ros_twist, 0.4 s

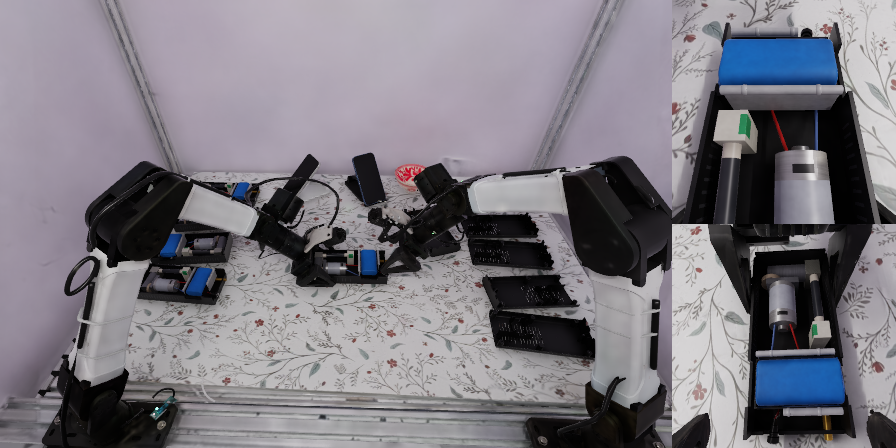R 350 -78 74, -2 71 -70, 100 0 -3, 94. L 354 46 15, 0 -76 -65, -100 0 0, 93. Camera -186 2 643, 74 4 -67, 4 -100 -1

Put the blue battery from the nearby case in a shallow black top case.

right_twist: {linear: {x: 0.000, y: 0.001, z: 0.001}, angular: {x: 0.00, y: 0.01, z: 0.00}}
right_gripper: {position: 0.094}
left_twist: {linear: {x: -0.001, y: 0.000, z: 0.000}, angular: {x: 0.01, y: -0.01, z: -0.01}}
left_gripper: {position: 0.094}
